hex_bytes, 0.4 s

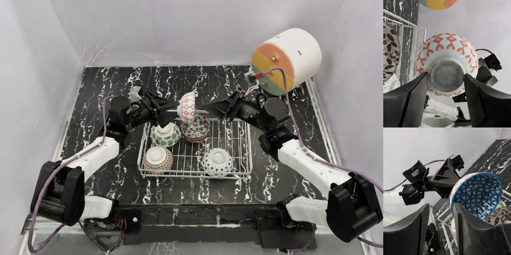R 43 638 475, -85 -14 50, 29 67 68, 35. L -69 715 516, 80 13 59, 5 -99 14, 49. Camera 960, -1 85 52, 100 2 0

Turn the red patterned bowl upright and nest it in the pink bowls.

7F88047FA8017FC80A9548018108017EF80580F951
